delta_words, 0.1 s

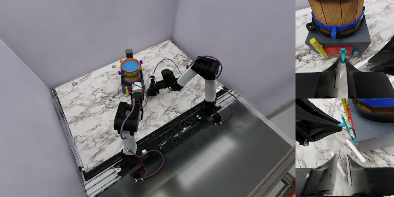R -3 892 611, -95 29 -13, -4 30 95, 24. L -84 873 598, -15 23 96, 99 1 15, 10. Camera 940, 0 85 53, 100 0 0

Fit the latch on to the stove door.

R open 1 L down 1 away 2 tipaway 0 close 10
